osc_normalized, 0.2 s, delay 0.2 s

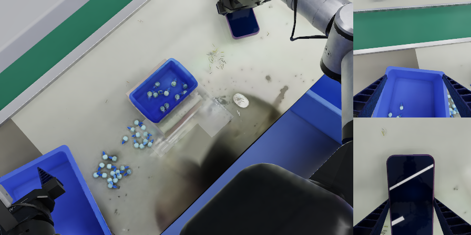R 455 -496 49, 23 -12 -97, -46 -89 0, 79. L 439 211 221, 81 -14 -58, -15 -99 3, 103. Camera 160 17 1104, 17 -16 -97, -69 -73 0

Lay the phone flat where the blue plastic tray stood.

[-0.197, 0.204, -0.004, -0.004, 0.004, -0.256, 0.26, 0.000, 0.000, 0.000, 0.000, 0.000, 0.000, -1.00]
